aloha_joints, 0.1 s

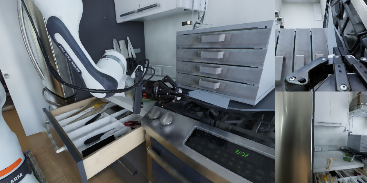R joints -11 0 -1 -147 -125 119 64, 517 -278 143, 50 -86 -14, -8 11 -99, 4. Camera 60 -500 339, 66 67 -33, 69 -72 -7
[-0.197, 0.005, -0.020, -2.560, -2.174, 2.073, 1.116, 0.04]

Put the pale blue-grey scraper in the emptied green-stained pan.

[-0.196, 0.002, -0.018, -2.562, -2.166, 2.071, 1.113, 0.00]
